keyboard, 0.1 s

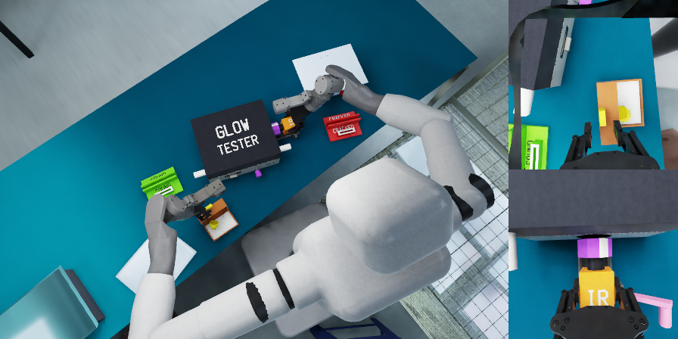R 140 1191 517, -41 90 -13, -31 0 95, 46. L -155 1143 194, 28 94 20, 57 1 -82, 33. Camera 1263, 1 96 27, 100 -1 0

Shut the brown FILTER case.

R> x16 L> d2 f5 w1 x1
